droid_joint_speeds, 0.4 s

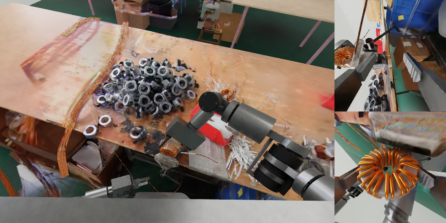R joints 149 -105 25 38 86 -74 -130, 367 -33 152, -32 57 -76, -27 -82 -50, 73. L joints -81 -80 158 -55 0 -34 90, 270 68 20, 34 -91 -23, -15 19 -97, 45. Torso joints 10. Base. Camera 80 -2 809, 60 -3 -80, 1 -100 4

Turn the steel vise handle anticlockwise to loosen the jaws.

[0.00, 0.00, 0.00, 0.00, 0.00, 0.00, 0.00, 0.59, 0.01, -0.13, -0.02, 0.00, 0.24, 0.25, -0.05, 0.43, 0.000, 0.000, 0.000, 0.000]
